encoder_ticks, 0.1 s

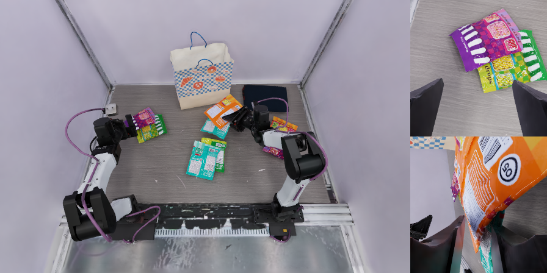R joints 12 101 47 29 -28 65, 415 -103 126, 69 63 -36, -10 -41 -91, 29. L joints 12 66 37 3 5 0, 354 366 162, 89 10 -45, 13 -99 5, 85. Camera -165 -12 972, 50 1 -87, 0 -100 -2
2188,3196,2586,2380,1734,2783,29,2184,2800,2464,2081,2102,2045,85

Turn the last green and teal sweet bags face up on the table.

2209,3088,2565,2414,1812,2773,0,2184,2804,2516,2022,2186,1968,85
